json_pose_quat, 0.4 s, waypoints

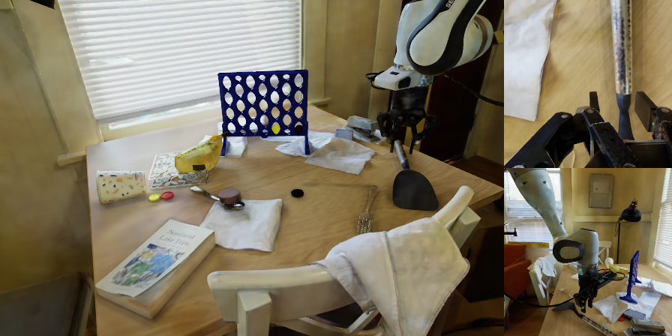R 456 -78 65, 0 -1 -100, -90 -44 1, 42. Camera 161 717 451, 65 -59 -48, -70 -71 -7
{"arm": {"position": [0.456, -0.078, 0.065], "rotation": [0.004, 0.848, -0.530, 0.000], "gripper": 0.042}}

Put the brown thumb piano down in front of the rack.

{"arm": {"position": [0.496, -0.003, 0.087], "rotation": [-0.001, 0.685, -0.728, 0.025], "gripper": 0.050}}
